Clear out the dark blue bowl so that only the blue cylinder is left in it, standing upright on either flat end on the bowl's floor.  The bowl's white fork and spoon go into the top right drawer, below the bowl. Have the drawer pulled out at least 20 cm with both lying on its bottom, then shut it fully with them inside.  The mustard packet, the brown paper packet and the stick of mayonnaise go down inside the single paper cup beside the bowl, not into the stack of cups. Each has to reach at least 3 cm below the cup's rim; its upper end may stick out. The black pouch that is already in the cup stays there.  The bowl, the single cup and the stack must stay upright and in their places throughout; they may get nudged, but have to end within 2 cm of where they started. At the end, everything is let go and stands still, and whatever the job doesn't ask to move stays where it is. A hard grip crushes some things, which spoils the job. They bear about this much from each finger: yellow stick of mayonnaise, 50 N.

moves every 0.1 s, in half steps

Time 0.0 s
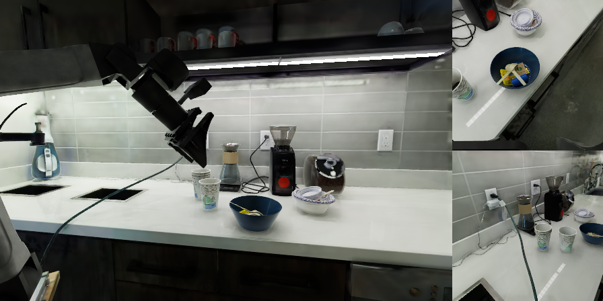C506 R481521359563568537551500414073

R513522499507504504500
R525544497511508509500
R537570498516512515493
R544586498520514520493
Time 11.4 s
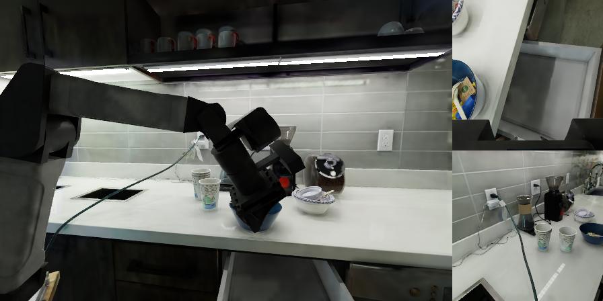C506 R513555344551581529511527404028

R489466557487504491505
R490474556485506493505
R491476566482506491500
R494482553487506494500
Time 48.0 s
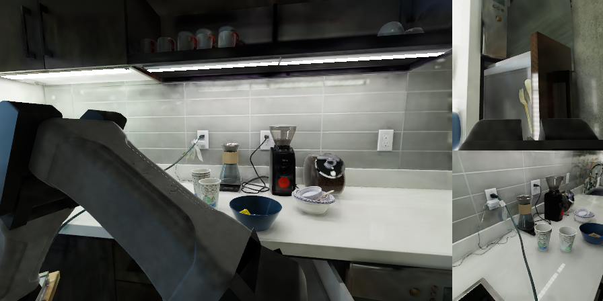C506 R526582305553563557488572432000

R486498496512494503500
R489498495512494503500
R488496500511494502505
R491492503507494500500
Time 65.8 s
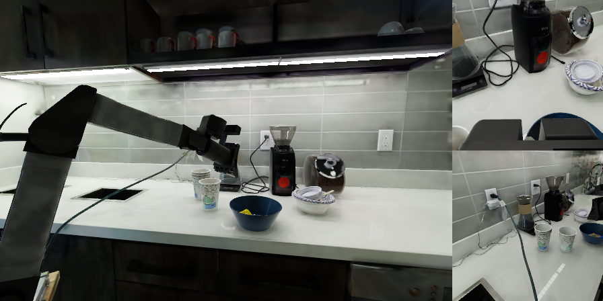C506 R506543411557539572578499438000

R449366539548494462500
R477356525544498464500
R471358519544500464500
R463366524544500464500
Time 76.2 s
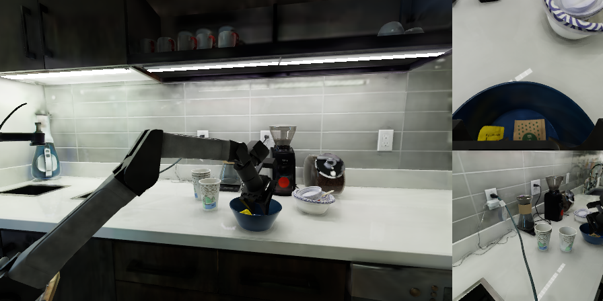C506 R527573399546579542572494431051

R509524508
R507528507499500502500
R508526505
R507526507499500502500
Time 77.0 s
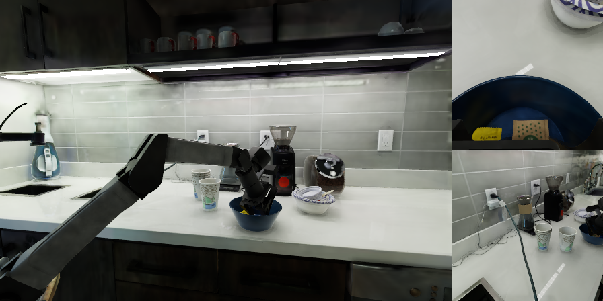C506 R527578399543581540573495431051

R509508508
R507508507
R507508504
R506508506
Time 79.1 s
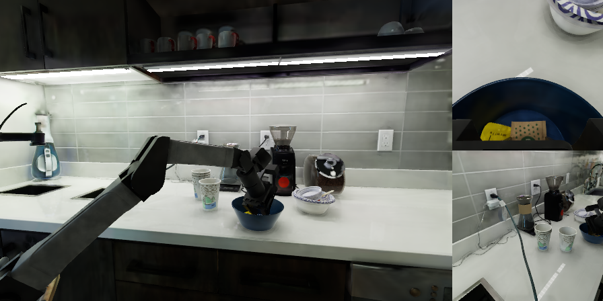C506 R529578401545579542573495431042

R494506494496500502495
R494506494496500502495
R494506494496500502495
R494506494496500502495
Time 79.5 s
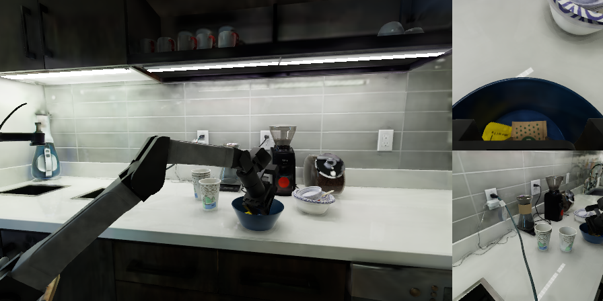C506 R529578401545579542573495431040

R496482495498500499507
R496460495503500495500
R496428495506500490500
R496398495510500485500
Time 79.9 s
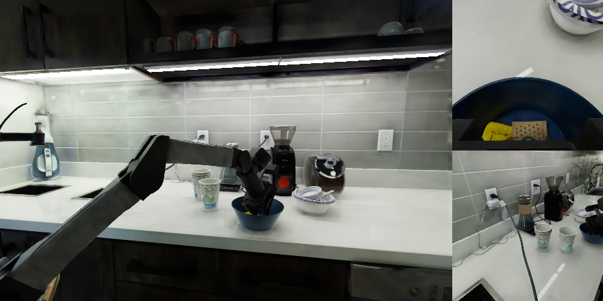C506 R528578400545579541573495431040

R496352495514500478500
R499352502517500478500
R506358509519498474500
R507328512525498469500
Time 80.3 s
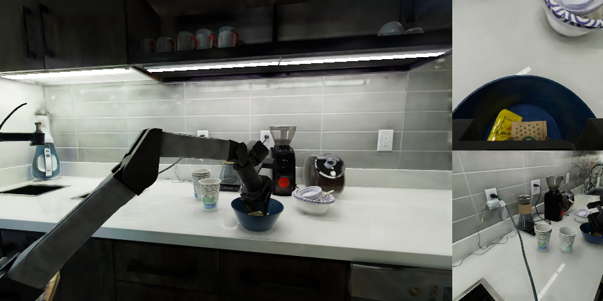C506 R526572398546579540572493431040

R509348513523498472500
R501316520533496464500
R500334522531496467500
R503350521528496471500
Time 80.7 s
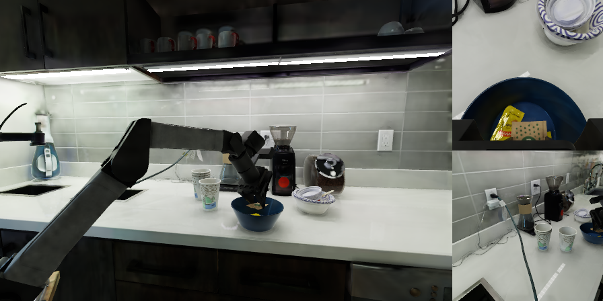C506 R525563397550576542572492431040

R502322530537494462500
R502344530533496467500
R502354527532496468500
R495330537543492463500
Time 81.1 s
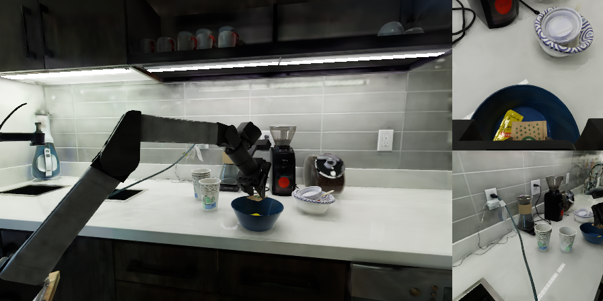C506 R525557397553572545571491430040

R494348534541492467500
R494358534536494471500
R490330546545492463500
R489342543541492467500
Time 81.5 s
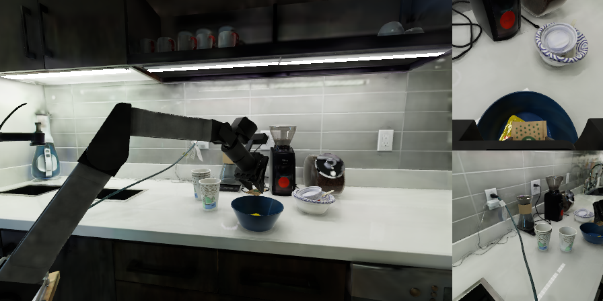C506 R523552398557565550571492430040

R488352537538492470500
R497358534535492472500
R478352541542490468500
R476362537538490470500
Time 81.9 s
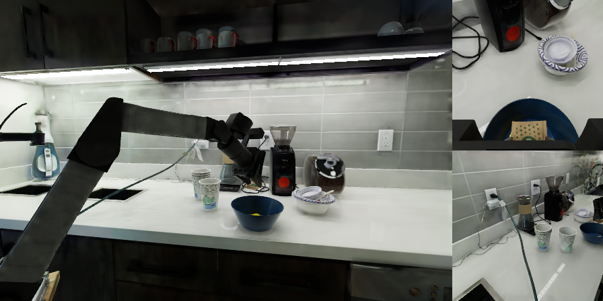C506 R523548400559560554572493431040

R458340547547488464500
R471336548545488463500
R478346541541490467500
R493356533536492471500
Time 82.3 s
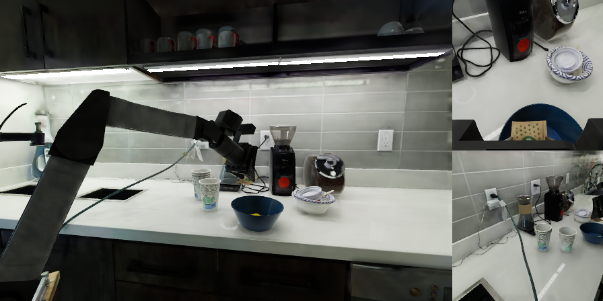C506 R518543403560553560573495432040

R472366539542492468500
R443368551550488463500
R445368548546488465500
R469352544542490465500
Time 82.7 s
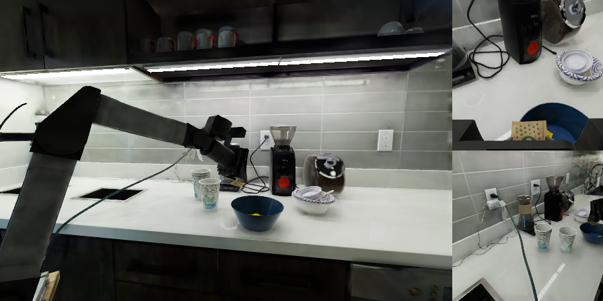C506 R511544408560546566575497434040

R497344531538494467500
R501356517533496471500
R495366511531496475500
R469370525538494470500
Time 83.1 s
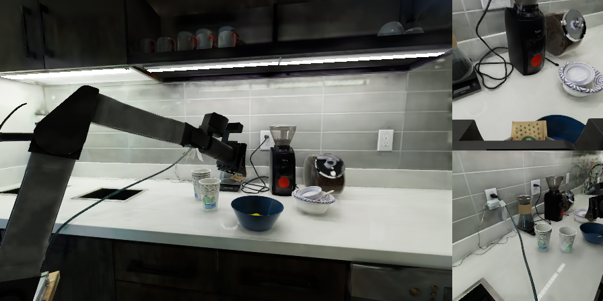C506 R511538410562538569575497434040

R442378541546490465500
R448408536538492470500
R446438546534490477500
R454454542530494479500
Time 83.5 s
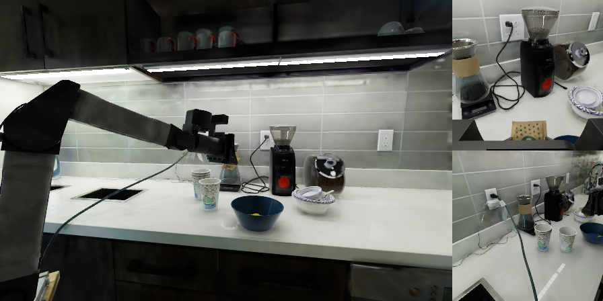C506 R503530415562520576578498438040

R447468537529496481500
R442464539530496479500
R440464542527496480500
R445468538524498482500
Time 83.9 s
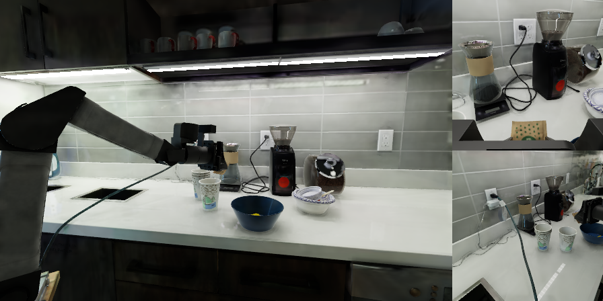C506 R495535421560513579580499440040

R463462524521502485500
R472466518518502488500
R477470514516502489500
R474478514514502490500
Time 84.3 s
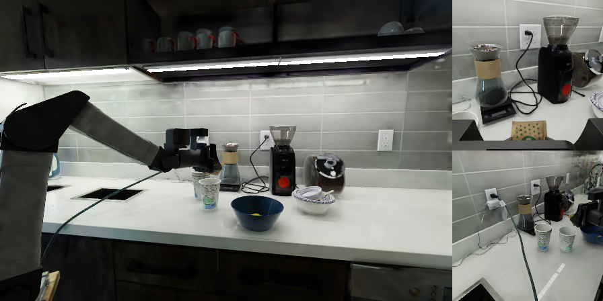C506 R489536424560507580580498440040

R474484514512500493500
R476484515510500495500
R482484512509500494500
R484488511509502494500
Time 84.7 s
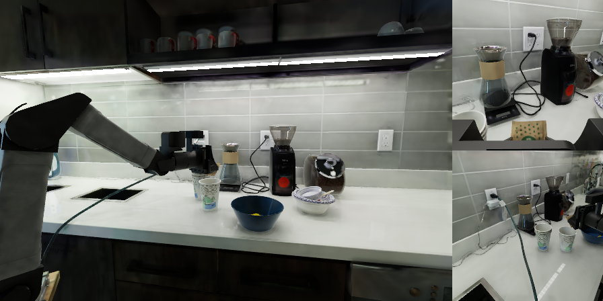C506 R486537426561504580580498440040

R484492511508500495500
R484496511507500497500
R485498512505500496500
R488498511
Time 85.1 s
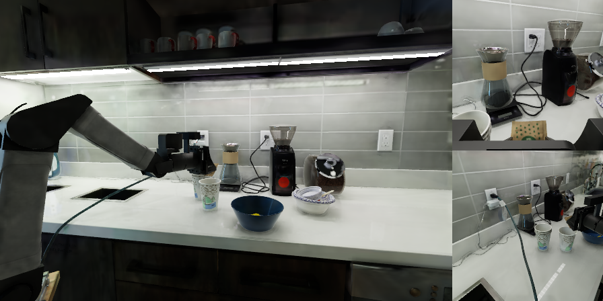C506 R484537427561502579579498439040

R491498511
R495496508
R497498505
R496500507
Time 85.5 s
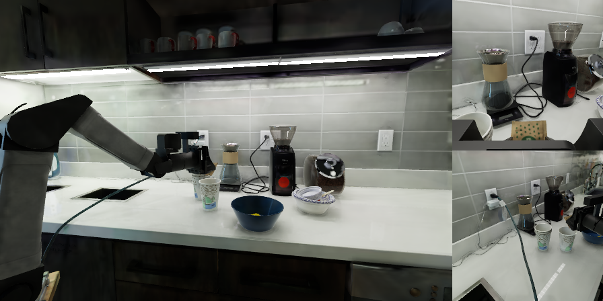C506 R483536427561501579579498439040

R496502507
R497504505
R499504502
hold
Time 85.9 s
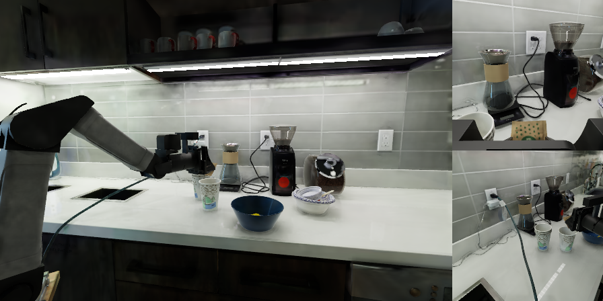C506 R483537428561500579579499439040

hold
hold
R500516500498500503505
R502532501495500504500
R502544501491500506500
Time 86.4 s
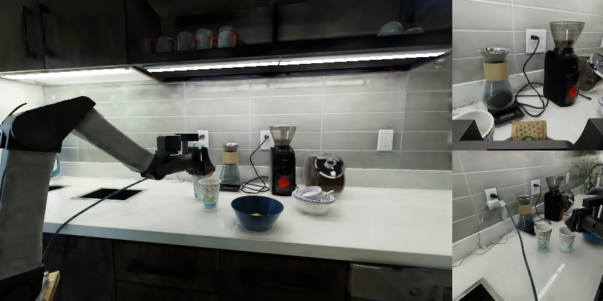C506 R483538428561501579579499439040

R501550503491500506500
R501538503492500505500
R502528501495500504500
R502520504495500504500
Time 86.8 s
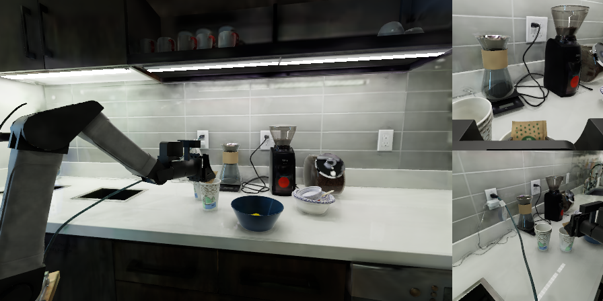C506 R483545429561506579580498439040

R501520503
R502514501
R502508501
R500502500499500502515
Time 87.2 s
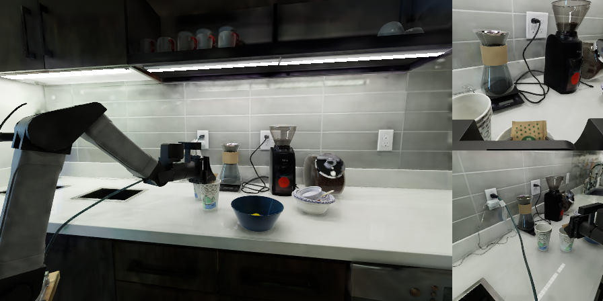C506 R483548429561508579580498439042

R500500500500500500515
R500500500499500502511
hold
hold
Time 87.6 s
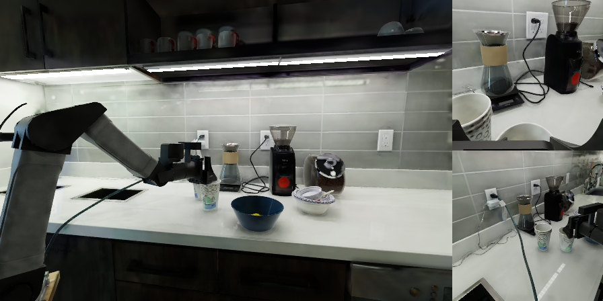C506 R483548429561508579580498439054

hold
hold
hold
hold
hold
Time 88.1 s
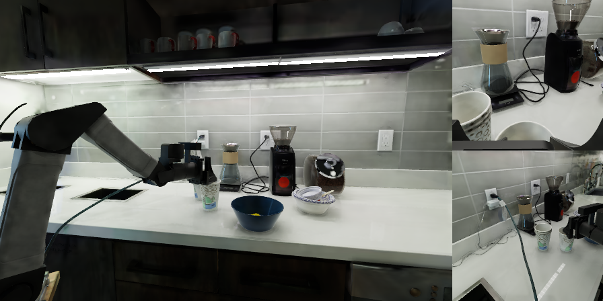C506 R483548429561509579580498439054

R498470496504500498500
R495442492507500497500
R499410480507502497500
R502376468508502498500
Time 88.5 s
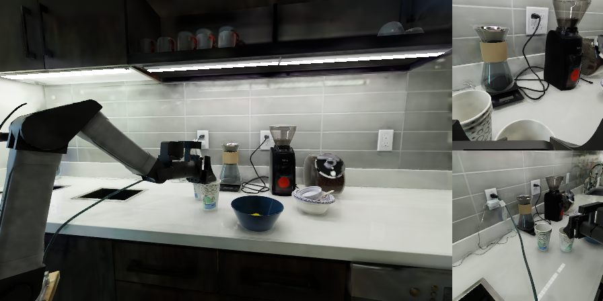C506 R482546428560511579580498439054

R523390450500504504500
R541426433489506514500
R544478436481506519500
R542520432471504527500
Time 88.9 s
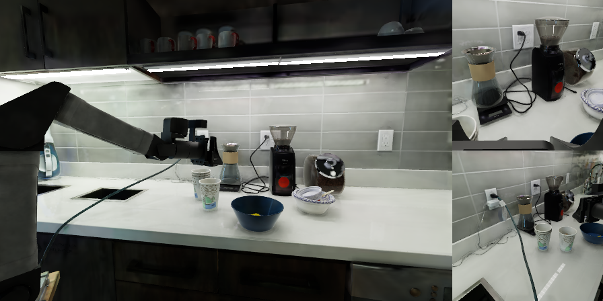C506 R490531419564514575576500435054

R533536433465500532500
R523526446471498527500
R532520442470498528500
R535538439465498532500
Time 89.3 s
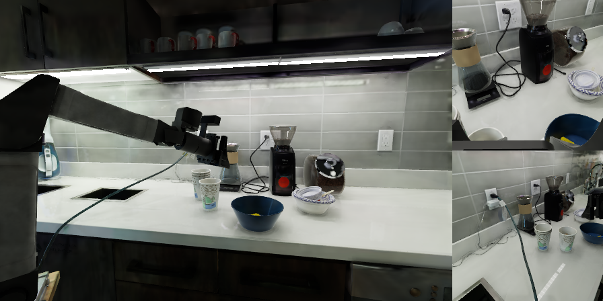C506 R495532411564529571575501433054

R538552434457500537506
R537564428455500540506
R527572432452500541509
R520574436454498542505
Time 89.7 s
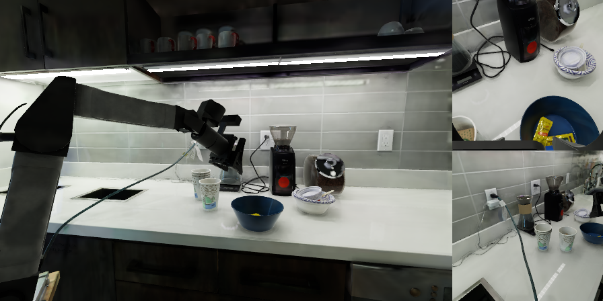C506 R506537401559554561572501430063

R504560450465498532500
R499554454469498530506
R499546457471498527505
R509536463474498521500
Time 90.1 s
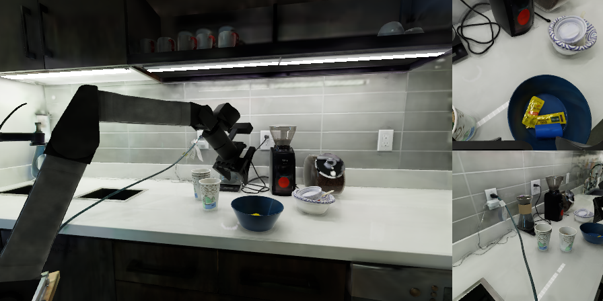C506 R508544396550570551571500430070

R508530465479498518500
R504530467482498517500
R504524472484498514500
R506520475485498512500
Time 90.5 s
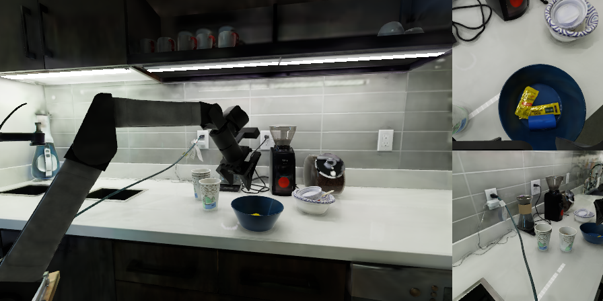C506 R509547393545577545571500429070

R508518477486500510500
R510518478486500510500
R511518476486500510500
R509516479490500508500
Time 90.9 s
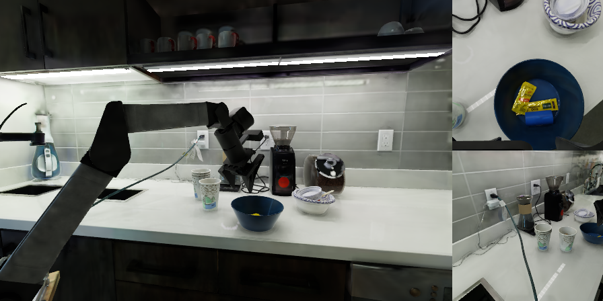C506 R510549391541581541571500429070

R505514482492500505500
R501510484493500503500
R505506489
R507506493
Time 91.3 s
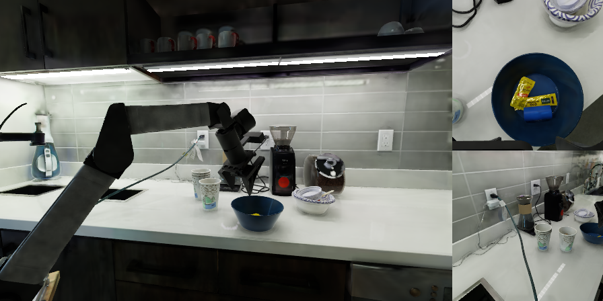C506 R510550389539583539570500429070

R509504494
R510502495
R508502495
R507500497
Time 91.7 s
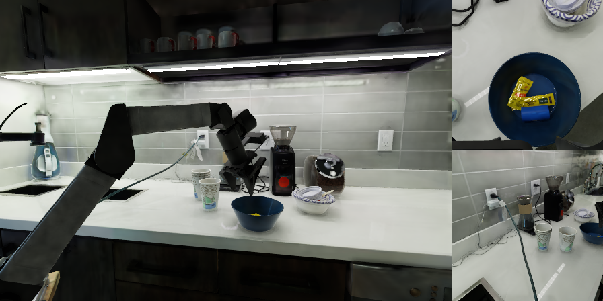C506 R511550389539584538571499429070

hold
hold
hold
hold
R518514509499496497500
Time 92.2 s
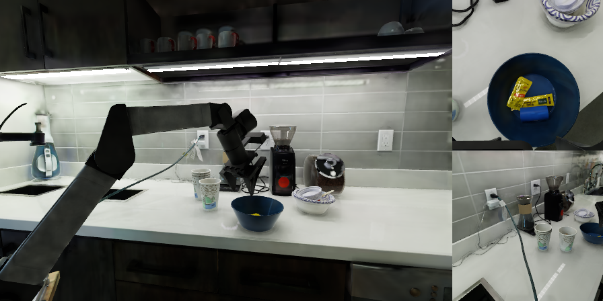C506 R511550389540583538571499429070

R537526517498492496500
R546548520497490498500
R546564518493490500500
R525570509491494506500
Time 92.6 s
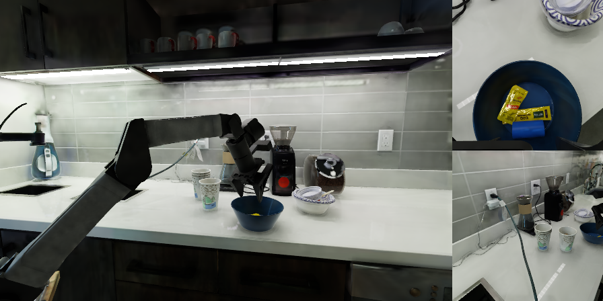C506 R518558391539584537573496432070

R513564506492496509500
R501554503494498510500
R499544502495498508500
R497532501496498507500
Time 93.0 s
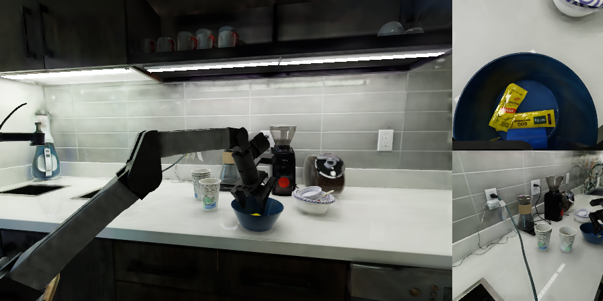C506 R519567392535587535574497433070

R497528501497498505500
R497524501497500505500
R497516501
R497520501
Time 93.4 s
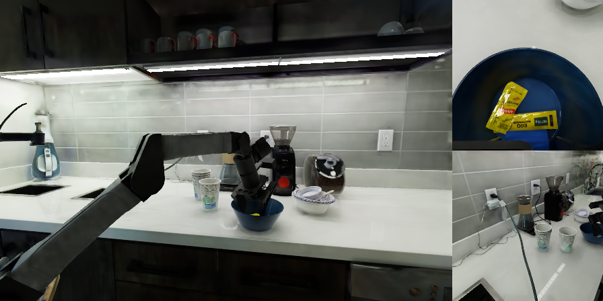C506 R519571392533589533574497433070

R497520501498500506500
R497520501
R497524501498500506500
R494524498498500506500
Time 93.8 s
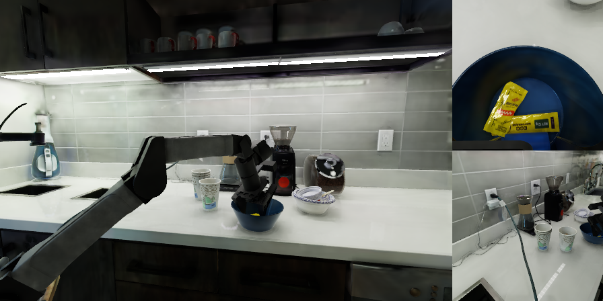C506 R520573392532589532574498433070

R494522498498500506500
R494518498
R494518498
R494516498
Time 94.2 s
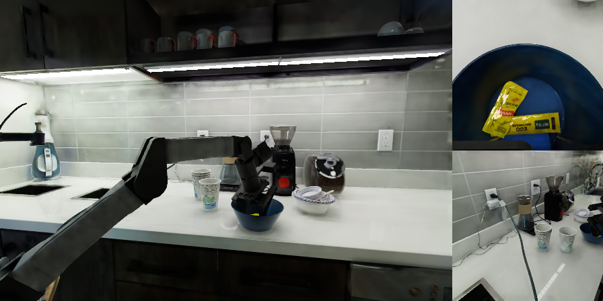C506 R520574392531589532575498433070

R494514498
R494512498
R494512498
R496512500
R496510500
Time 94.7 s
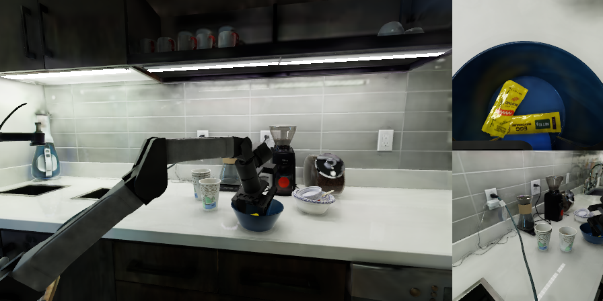C506 R519575392530590532575498433070

R497506501
R497504501
hold
hold
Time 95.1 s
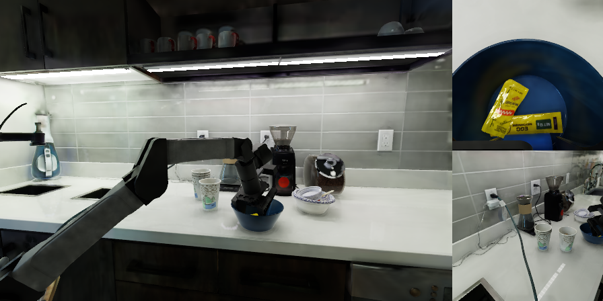C506 R519576392529590532575499433070

hold
R500500500500500500495
R500500500500500500495
R500500500500500500490
R500500500498500499490
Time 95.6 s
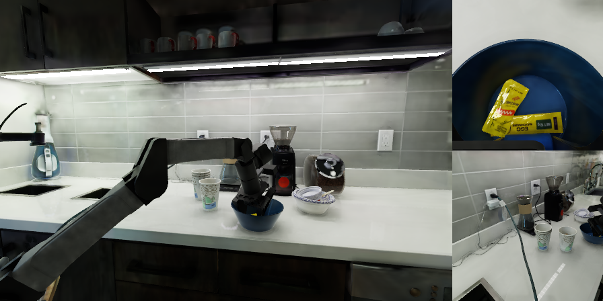C506 R519576392529590532575499434060

R500500500500500500490
R500500500498500499490
R500500500498500499495
R500500500498500499495
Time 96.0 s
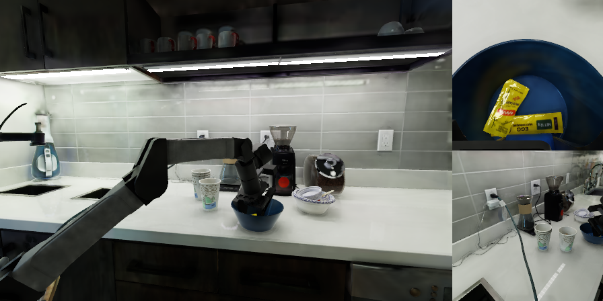C506 R519576392529590532575499434057

R500478500500500496495
R500456500505500492505
R500426500509500487500
R500396500512500482500
R500352500517500473500
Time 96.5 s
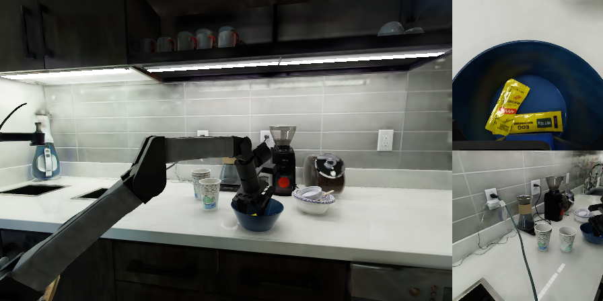C506 R518573391530590533575499434057

R498314499522500466500
R498336499519500470500
R471344508516502475500
R443360515513504480500
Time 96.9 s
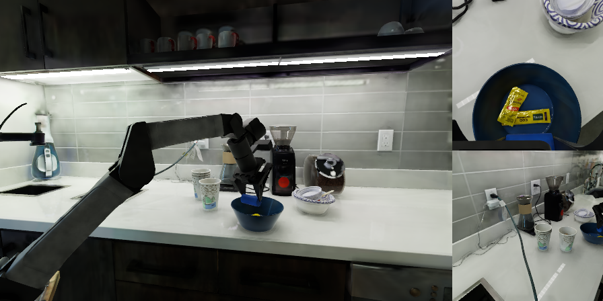C506 R518555391540583539574496433057

R419394522506504490500
R402422530502504497500
R398444532500506500500
R427464517500508500500
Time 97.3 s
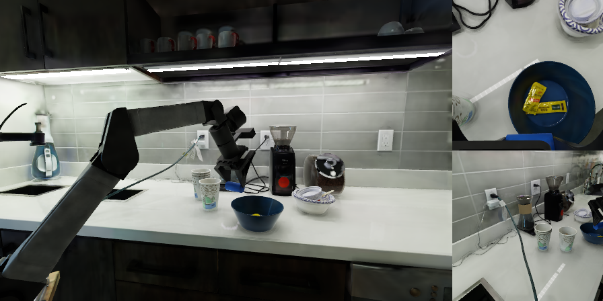C506 R506547396540583539574495433057

R434468510499510502500
R432462513502510501500
R419456515502512501500
R433454512504510498500
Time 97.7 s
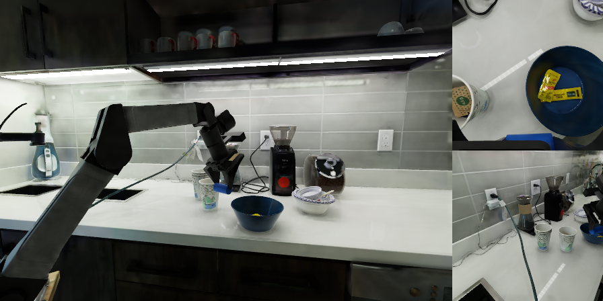C506 R494549400537587533572496431057

R427458517507508497500
R427468517509508497500
R420476520509510497500
R447468520512508493500
